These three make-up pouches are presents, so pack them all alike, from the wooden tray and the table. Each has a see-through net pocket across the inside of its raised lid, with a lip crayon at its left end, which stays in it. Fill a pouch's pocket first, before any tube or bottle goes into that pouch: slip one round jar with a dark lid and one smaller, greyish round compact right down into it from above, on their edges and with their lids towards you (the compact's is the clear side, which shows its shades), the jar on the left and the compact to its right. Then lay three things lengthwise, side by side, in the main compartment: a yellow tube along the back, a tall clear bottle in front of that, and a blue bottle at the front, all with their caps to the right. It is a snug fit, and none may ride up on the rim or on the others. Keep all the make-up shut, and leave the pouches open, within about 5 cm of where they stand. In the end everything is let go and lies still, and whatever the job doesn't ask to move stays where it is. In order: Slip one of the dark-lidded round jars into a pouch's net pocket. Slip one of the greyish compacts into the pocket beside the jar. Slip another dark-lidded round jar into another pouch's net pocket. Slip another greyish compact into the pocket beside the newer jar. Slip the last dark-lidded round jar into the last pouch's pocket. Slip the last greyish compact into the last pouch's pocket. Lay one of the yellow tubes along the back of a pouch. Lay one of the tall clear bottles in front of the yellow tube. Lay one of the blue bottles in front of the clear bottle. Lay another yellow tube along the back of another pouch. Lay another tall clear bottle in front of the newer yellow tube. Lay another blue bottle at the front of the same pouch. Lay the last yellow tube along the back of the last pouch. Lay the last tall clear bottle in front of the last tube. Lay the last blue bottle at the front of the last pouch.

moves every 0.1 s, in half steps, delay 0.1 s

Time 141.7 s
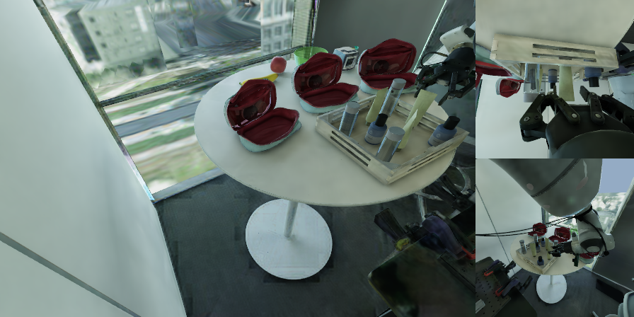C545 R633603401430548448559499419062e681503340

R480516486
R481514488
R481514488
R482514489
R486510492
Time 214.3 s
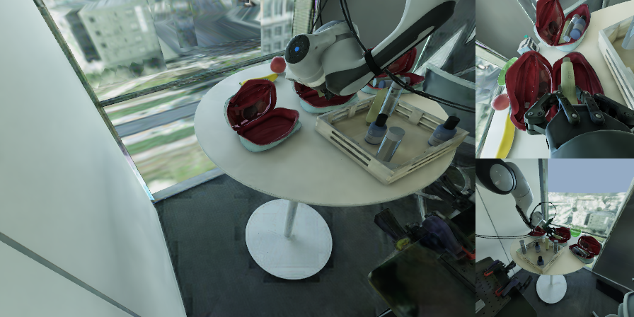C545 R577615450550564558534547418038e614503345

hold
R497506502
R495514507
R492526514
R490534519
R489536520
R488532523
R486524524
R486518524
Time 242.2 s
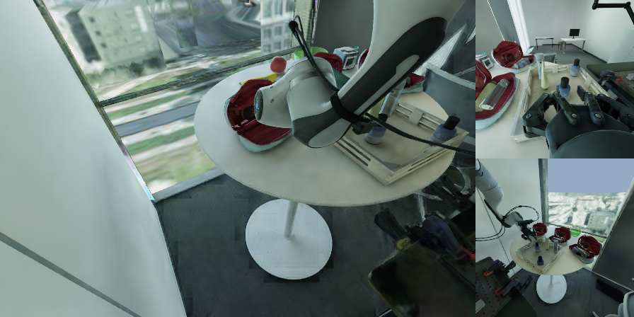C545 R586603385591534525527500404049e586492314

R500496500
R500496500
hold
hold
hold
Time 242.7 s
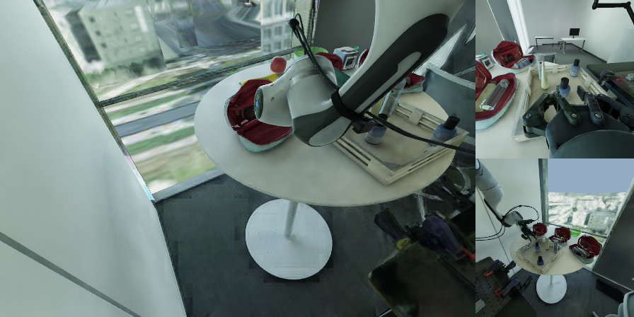C545 R586603385590534525527500404049e586492314

hold
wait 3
R505506504
R511510507
R527512510
R538514513
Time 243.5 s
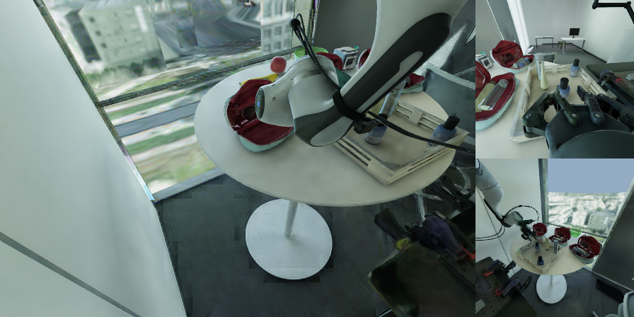C545 R588604385590535525527499404049e587491314

R533510513
R534508515
R531504517506496499500
R529504518506494499500
R522502517506494499500
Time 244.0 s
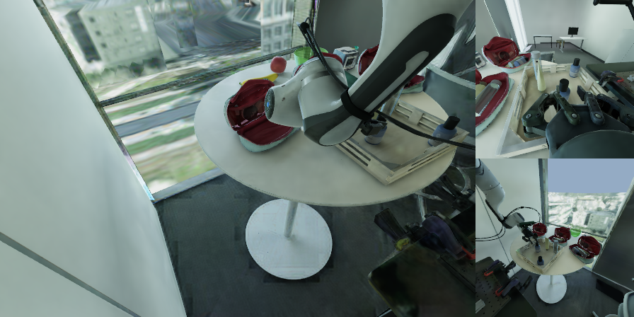C545 R594606386591535523526497403049e588491316

R519500517506496499500
R517500518506496499500
R518500519509496499500
R517500520509496499500
R517502518509496499500
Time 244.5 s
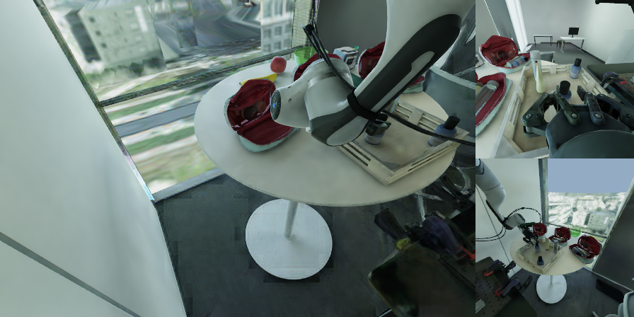C545 R597607386591535523526497404049e589491316

R514502517509496499500
R512500516509496499500
R506496515509496499500
R504494514506496499500
R502494515506496499500
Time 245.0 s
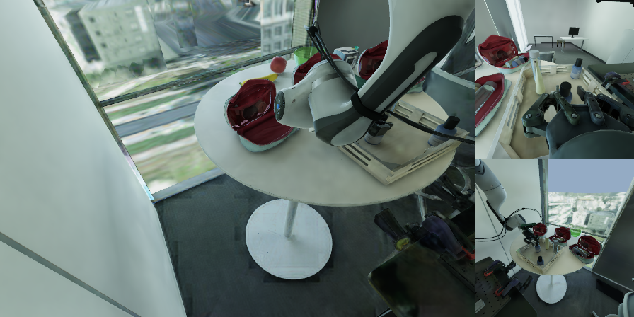C545 R598608387591535523526497404049e589490317

R502494515506496499500
R503496512506498499500
R501498506
hold
R500500500503500501460
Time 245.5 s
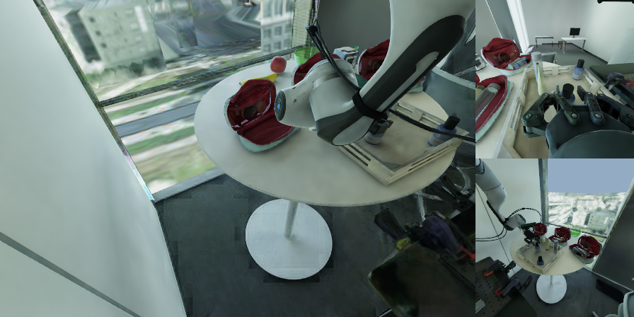C545 R599608389590534525527499404049e589490317

R500500500502500499460
R500500500500500500460
R499498498500500500465
R497498499500500500475
R497498499500500500475
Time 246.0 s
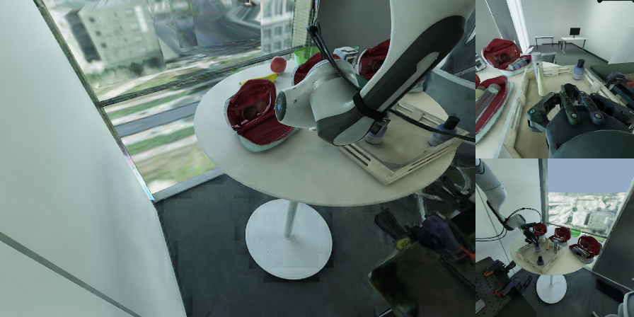C545 R599608389590534526527500404026e590490317

R502484496500500500475
R508470493
R507444500497500506490
R508422509495500515490
R501408525488500528490
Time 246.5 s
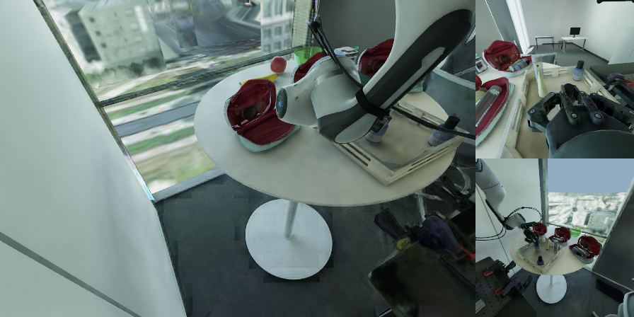C545 R599603389590536526527502404026e593486315

R496402537481498539490
R496406549477500548490
R496410553473502553490
R498416552472502555490
R497420550472502555490
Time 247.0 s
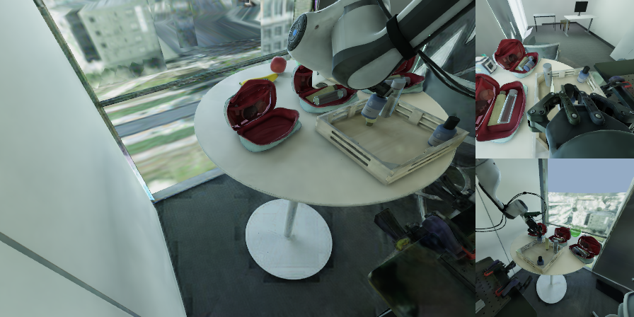C545 R597586400577560522528500404026e607474311

R492432553472500555490
R487444561472498555490
R481464576474498554490
R479480591474498554490
R479494572481498539490
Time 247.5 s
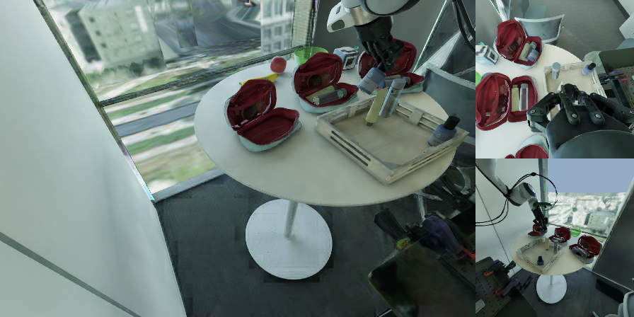C545 R597576410551585512528497404026e619468310

R478510578481498539490
R471526582480496542490
R468552584477496548490
R471570589475496552490
R472586583476496553490
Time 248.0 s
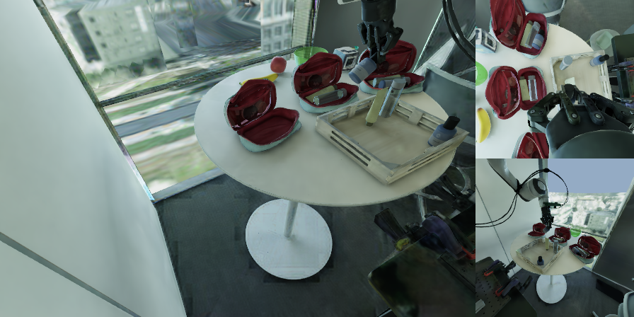C545 R596579421527596502528494404026e622471317

R468594581476496553490
R468574565482494541490
R464572565483494542490
R457572565483494547490
R458558555486494540490
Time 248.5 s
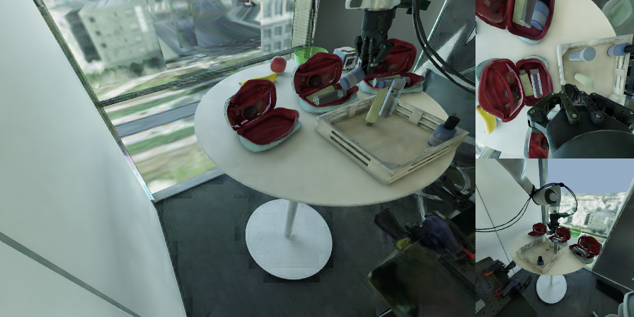C545 R595592430502600491530491405026e624479330

R462566559487496542490
R464570558486496543490
R463562552486494540490
R467562547488494535490
R470554536489494529490
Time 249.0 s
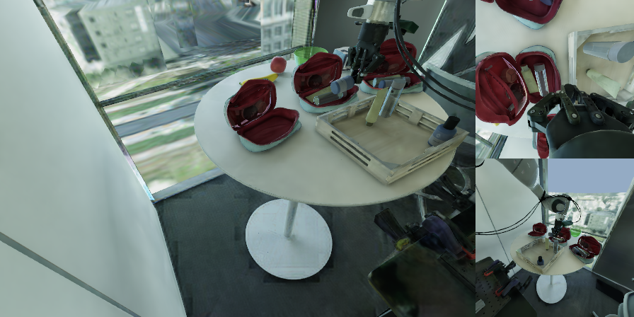C545 R593604437483597485531491405026e627488340

R469546530490494527490
R468538525491494524490
R472524519493494520490
R477518516494496517490
R480516509496496516490
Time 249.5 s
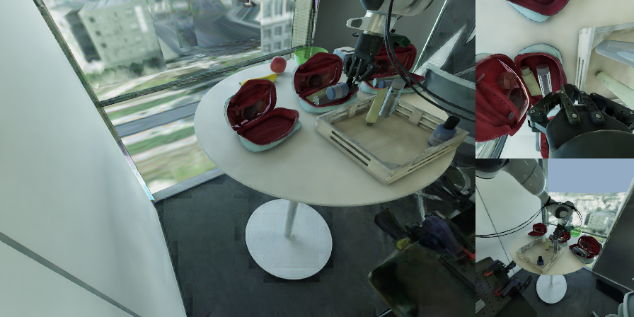C545 R592611439477596483532490406026e629495345

R485516506496496516490
R487518505496494516490
R489520504496494514490
R489520504496496514490
R485514506496496514490
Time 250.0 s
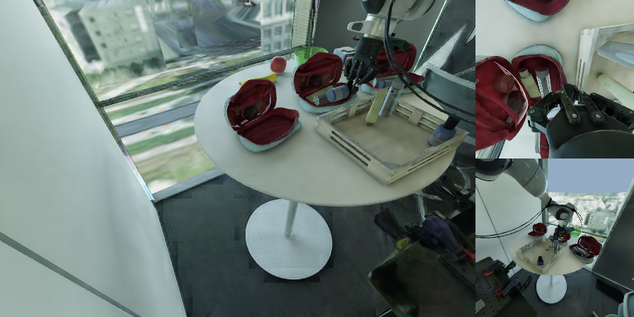C545 R593613439476595481532490406026e630496346

R482510508498496513490
R480506509499496514490
R480504509499496514490
R480504509499496514490
R482504508498496513490
R485504511499498510490
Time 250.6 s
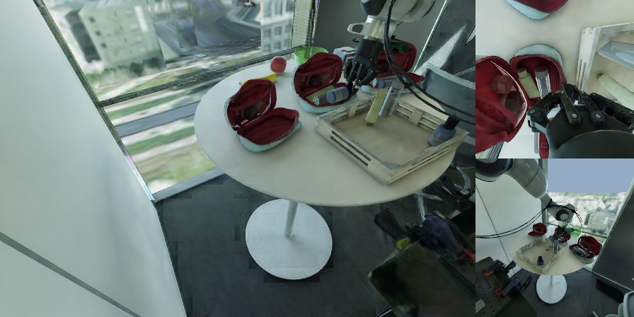C545 R592614439473594481533490406026e630497347

R491504508500498507490
R493502504
hold
hold
R500496496
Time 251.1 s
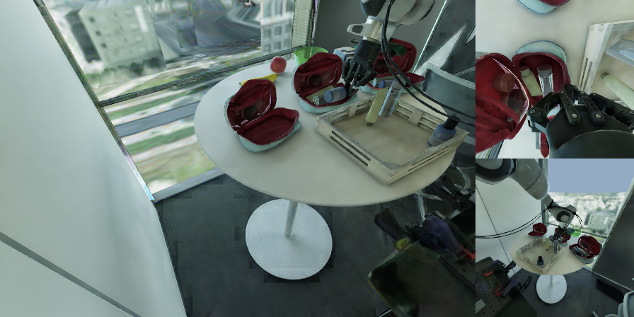C545 R591615440470593481535492407026e631499348

R501498497
R502498496
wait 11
R501506502
R500512507
R499524510
R497536515
R494544522499500498490
R492544530
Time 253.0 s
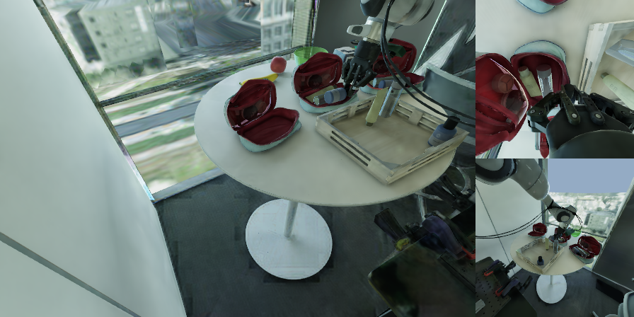C545 R591617440470593480535491407026e631500349

R491538533
R490534534
R490532531
R489532529
R492530526
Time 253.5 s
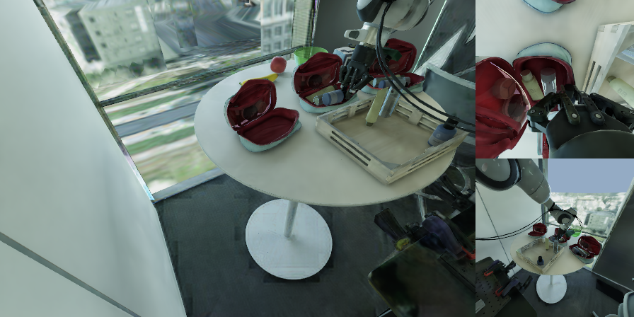C545 R590620443470593480535491407026e630504351

R492530523
R493532520
R494530517
R496530516
R496528514
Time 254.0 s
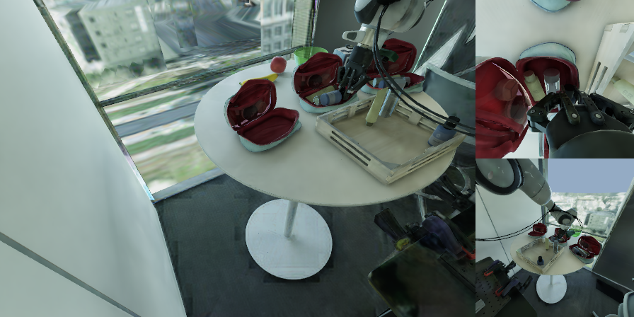C545 R589621444470593480535491407026e630507352

R498528513
R498528513500502496514
R498526513500502496506
R500524512500502496506
R503522505
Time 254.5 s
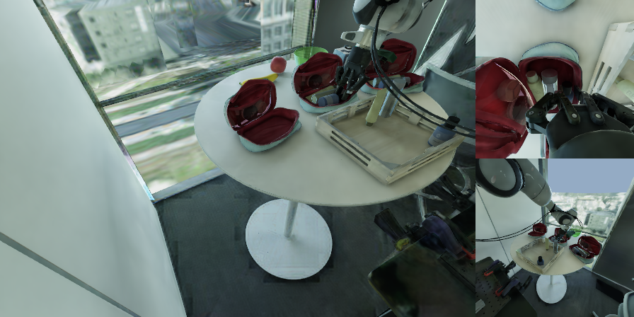C545 R588622446469593480534491407031e630508353

R505516501
R506512499
R505510497
R505510497
R505510497
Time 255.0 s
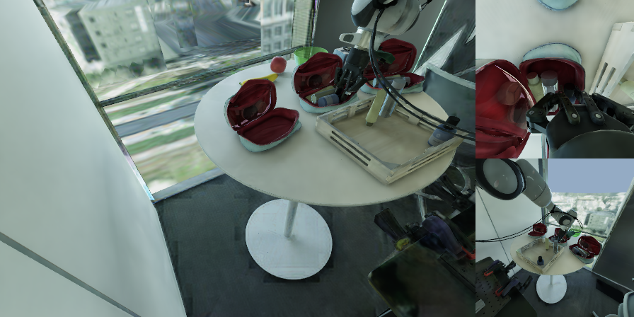C545 R588623446470593480534491406031e629509353

R505510497
R508498493
R510488490
R512466489498502497500
R512442489499502494500
R515430482498508485500
R517422478498514476500
R517426469496522465500
R517434458495526459500
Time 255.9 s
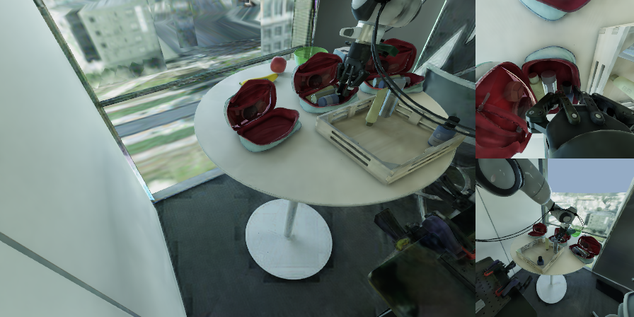C545 R590617446478596480527487405031e627506351

R513442451496530456500
R510448446495530455500
R509450444495532455530
R509452444495532455530
R509454444497532455526
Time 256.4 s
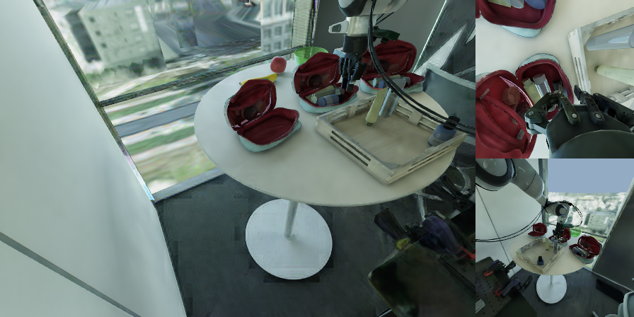C545 R591611440503598479504479402045e618502346

R510454446497532455516
R511454447497532455507
R510454450496532456500
R510454457496532456500
R508454463497532455500
